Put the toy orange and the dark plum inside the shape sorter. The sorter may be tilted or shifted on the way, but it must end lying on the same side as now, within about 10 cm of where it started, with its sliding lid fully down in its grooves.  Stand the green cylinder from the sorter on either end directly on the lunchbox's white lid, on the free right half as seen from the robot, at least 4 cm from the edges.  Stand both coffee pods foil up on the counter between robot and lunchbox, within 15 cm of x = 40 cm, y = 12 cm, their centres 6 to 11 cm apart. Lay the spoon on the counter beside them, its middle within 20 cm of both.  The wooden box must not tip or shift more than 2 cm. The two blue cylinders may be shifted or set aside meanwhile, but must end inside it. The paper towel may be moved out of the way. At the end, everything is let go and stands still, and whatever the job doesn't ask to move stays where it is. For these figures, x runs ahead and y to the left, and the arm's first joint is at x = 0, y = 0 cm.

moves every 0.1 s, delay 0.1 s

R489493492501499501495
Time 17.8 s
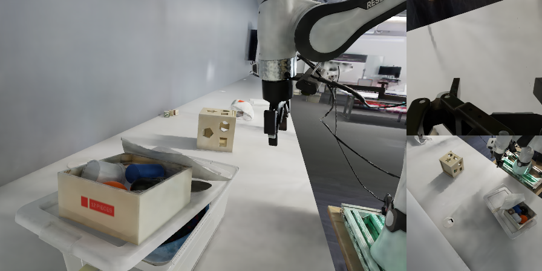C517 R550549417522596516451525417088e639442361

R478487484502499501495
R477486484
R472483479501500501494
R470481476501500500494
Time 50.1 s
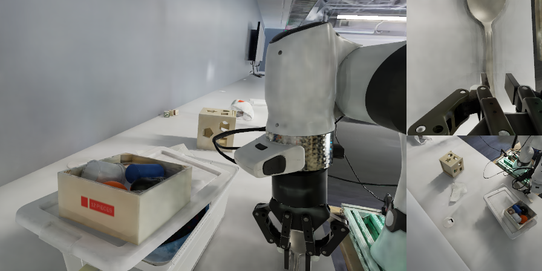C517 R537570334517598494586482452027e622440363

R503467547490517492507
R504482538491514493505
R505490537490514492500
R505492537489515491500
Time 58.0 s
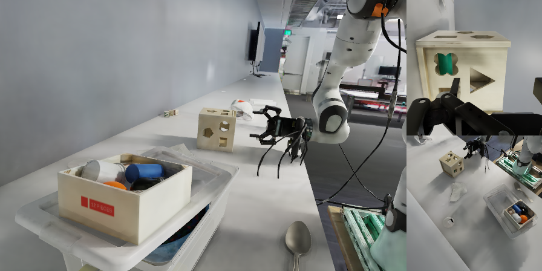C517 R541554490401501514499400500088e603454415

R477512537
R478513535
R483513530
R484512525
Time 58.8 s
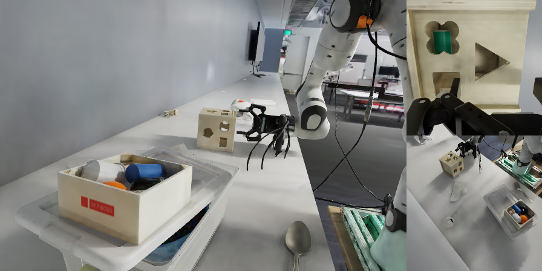C517 R531557503401501513498400500088e598460422

R493506509
R492506508
R491506507
R490505506
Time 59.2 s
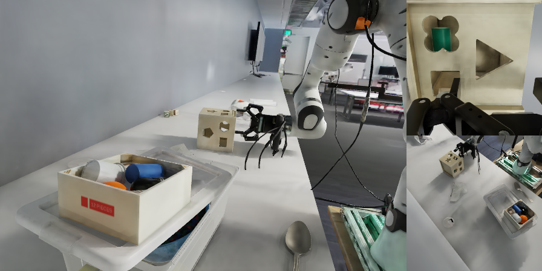C517 R529557504401501513498400500088e597461422

R492505506
R496505505
R498505505
R500506505
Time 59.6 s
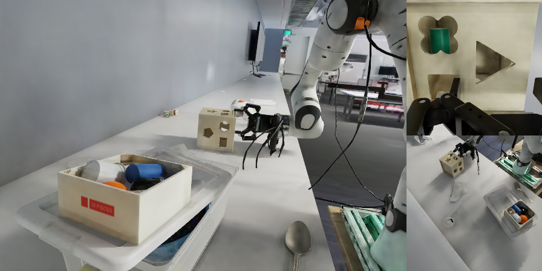C517 R527557504401502512498400500088e596462422

R500506505
R500506505
R500505504
R499503502
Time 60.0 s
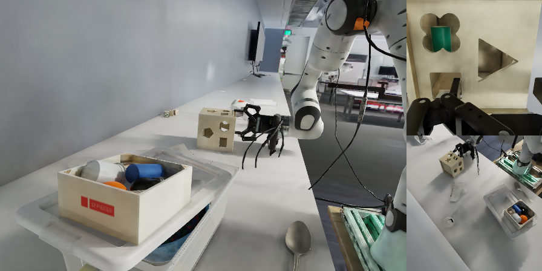C517 R527558505401501514499400501088e596462423

hold
hold
R500498500
R501498500
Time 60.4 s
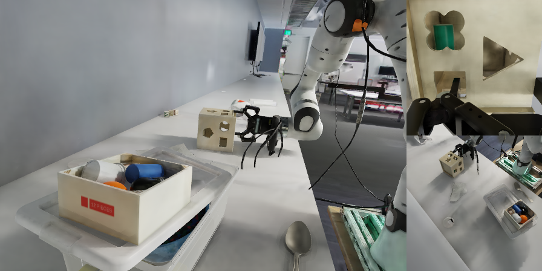C517 R527559506401501514499400501088e595463423

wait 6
R501499499500499501460
R501499499500499501460
R501499499500500501460
R501501499500500500460
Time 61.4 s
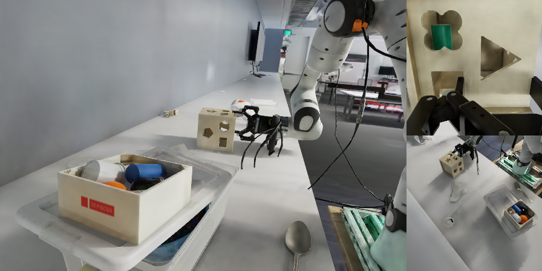C517 R526558506401501514499400501079e595463423

R503491499501500501460
R504482499501500502460
R509482498501500507490
R513482497502500512490
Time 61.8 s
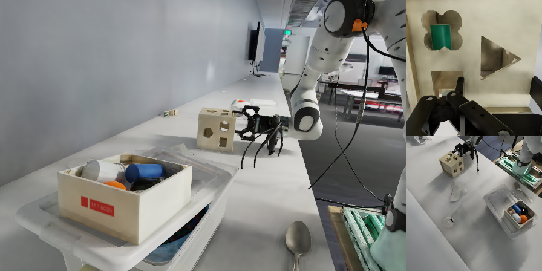C517 R527557506401499514501400501079e596463424

R516485497502500514490
R516492498502501515490
R511496499503501511490
R505498499503501507490
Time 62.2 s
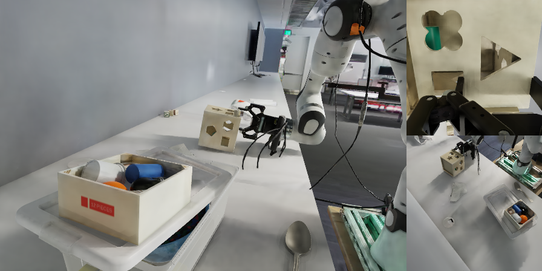C517 R532553505402486513514401501079e597465426

R500500499503501503490
R498502499503501501490
R498502499503501501490
R498502499503501501490
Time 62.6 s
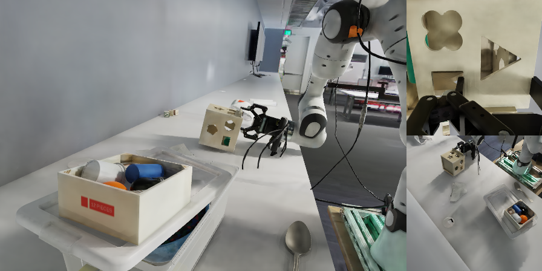C517 R532553505402484513516401501079e597466427

R493502500503501496490
R488503500502501491490
R485504501501501488490
R484504501500501486490
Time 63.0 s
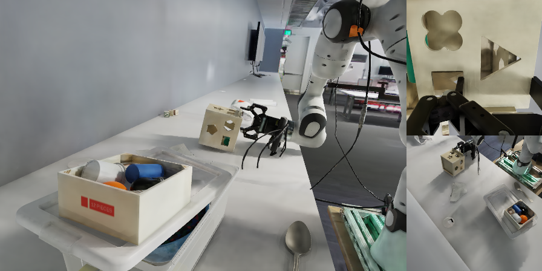C517 R531553506402487514513401500079e597465427

R485502500500500486490
R488500499499500487490
R492498498498500490490
R496497498498500493490
